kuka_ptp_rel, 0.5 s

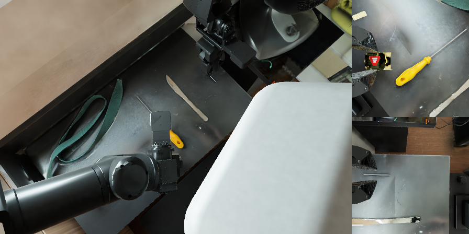R joints 66 -155 -17 -89 15 -35 19, 358 -269 54, -17 0 -99, 0 100 0, 18. L joints 90 153 51 -125 132 12 57, 241 34 53, 13 -11 -99, -62 -78 0, 33. Camera 166 58 877, 18 -16 -97, -66 -75 0

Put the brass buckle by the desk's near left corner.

R: GRIP(18.9)
L: PTP_REL {A1 -4.04, A2 -9.95, A3 -4.71, A4 -3.68, A5 -5.93, A6 4.08, A7 -4.63}
L: GRIP(24.9)
